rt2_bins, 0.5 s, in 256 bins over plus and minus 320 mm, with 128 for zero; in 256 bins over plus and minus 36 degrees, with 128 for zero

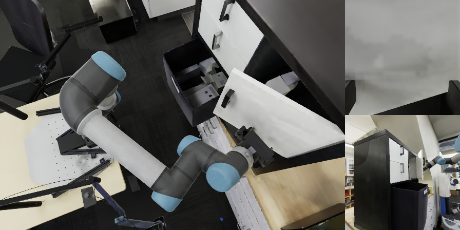R 629 -419 461, 79 21 -58, 26 -97 0, 84. Camera 275 -468 1231, 12 31 -94, 93 -38 -1

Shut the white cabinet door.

0 138 133 128 127 128 112 1
